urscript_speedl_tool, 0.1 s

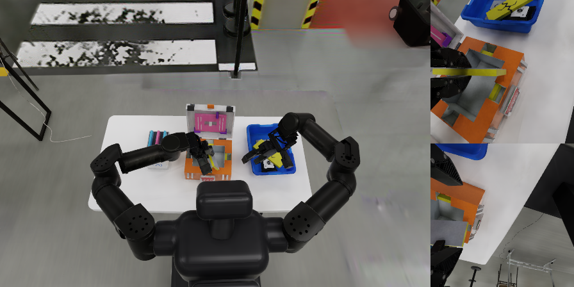R 175 1124 518, -65 72 -24, -65 -69 -30, 101. L -7 1146 575, 28 92 27, -89 36 -29, 13. Camera 1339, 2 87 49, 100 -2 0

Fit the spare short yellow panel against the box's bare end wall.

speedl(in_tool([0.000, 0.000, 0.000, 0.00, 0.00, 0.00]), a=5) # right
rq_move(9) # right
speedl(in_tool([-0.145, 0.066, -0.038, -1.05, 0.06, -0.18]), a=5) # left
rq_move(255) # left
